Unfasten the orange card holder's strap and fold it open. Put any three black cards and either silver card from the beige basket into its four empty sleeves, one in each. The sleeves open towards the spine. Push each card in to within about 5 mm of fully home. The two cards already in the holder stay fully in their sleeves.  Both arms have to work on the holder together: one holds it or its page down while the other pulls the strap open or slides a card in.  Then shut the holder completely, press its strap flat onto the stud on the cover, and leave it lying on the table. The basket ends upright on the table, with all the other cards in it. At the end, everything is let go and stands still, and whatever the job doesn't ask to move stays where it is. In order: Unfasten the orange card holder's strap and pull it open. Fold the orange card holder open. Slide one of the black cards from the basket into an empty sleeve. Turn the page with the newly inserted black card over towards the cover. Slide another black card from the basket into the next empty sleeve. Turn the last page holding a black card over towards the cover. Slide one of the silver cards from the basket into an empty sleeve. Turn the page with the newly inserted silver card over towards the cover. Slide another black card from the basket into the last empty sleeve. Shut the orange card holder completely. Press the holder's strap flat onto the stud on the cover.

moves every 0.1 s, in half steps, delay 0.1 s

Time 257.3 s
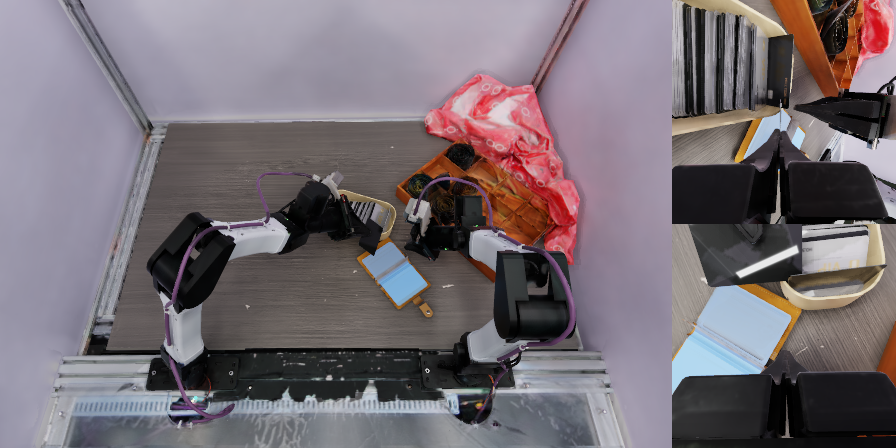C561 R538734363424556533541502591000 L516723368576551539560421487001

L510384537525496479500
L512384537525496476500
L512384537525496476500
L511388536524498478500
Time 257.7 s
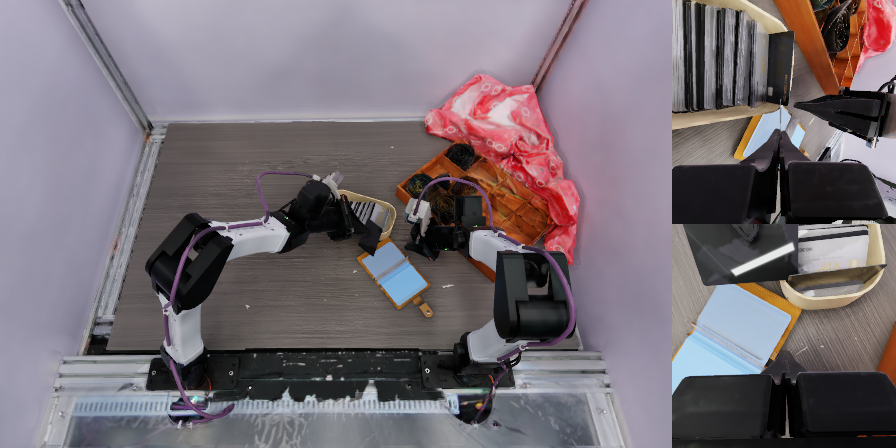C561 R538734363424556533541502591000 L516721368577551539559421487001

L509404532523498480500
L505434523516498485500
L500474514507498493500
L495506508
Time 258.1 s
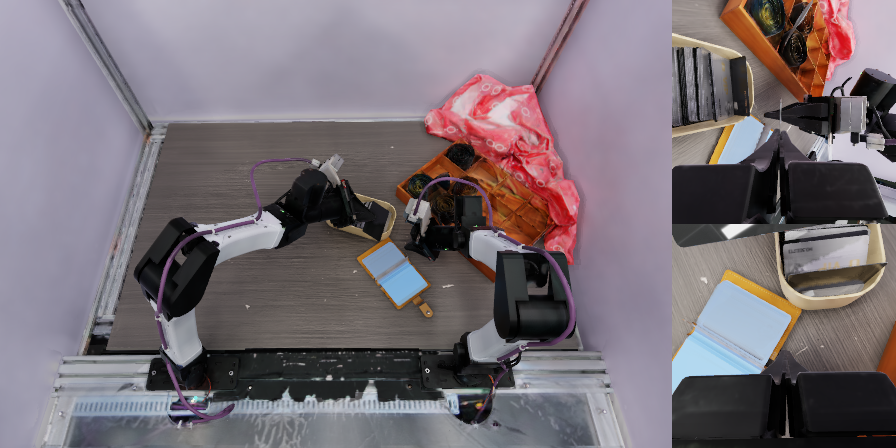C561 R538734363424556533541502591000 L518707372581539545552417478001

L497516502
L500516500
L501516497
L501516497
